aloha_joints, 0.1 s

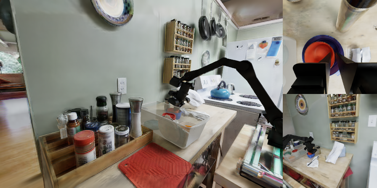R joints 8 123 96 -45 0 9, 479 69 49, 31 5 -95, 0 -100 -5, 12. Camera 41 760 317, 74 -64 -20, -65 -76 1
[0.142, 2.149, 1.678, -0.784, -0.002, 0.154, 0.14]

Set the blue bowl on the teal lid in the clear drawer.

[0.143, 2.144, 1.687, -0.799, -0.002, 0.155, 0.13]
